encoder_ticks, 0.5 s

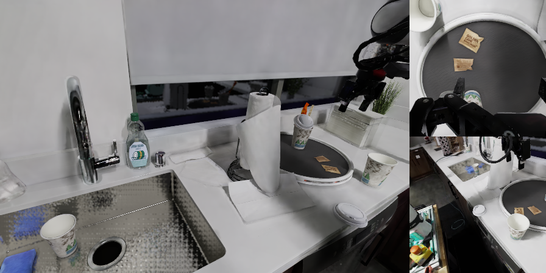R joints -1 -1 -15 -116 2 122 -12, 559 -163 283, 12 0 -99, 10 99 1, 89. Camera 140 560 468, 83 -36 -42, -37 -93 5
2031,2031,1873,733,2070,3439,1909,89

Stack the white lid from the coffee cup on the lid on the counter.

2017,2317,1873,974,2140,3608,2002,89
